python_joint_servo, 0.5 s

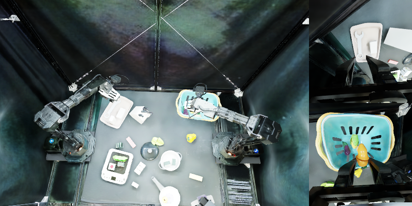R joints -32 -10 28 -20 75 73, 204 -264 156, 27 -22 -94, -17 -97 18, 33. L joints 54 0 21 1 68 -7, 271 282 127, 0 0 -100, -48 -88 0, 32. Camera -242 4 1248, 41 0 -91, 1 -100 1
right.servo_j([-0.560, -0.166, 0.481, -0.356, 1.313, 1.275])
right.gripper.move(0.033)
left.servo_j([0.948, 0.000, 0.366, 0.010, 1.191, -0.126])
left.gripper.move(0.032)

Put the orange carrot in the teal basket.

right.servo_j([-0.856, -0.085, 0.644, -0.362, 1.097, 1.349])
right.gripper.move(0.027)
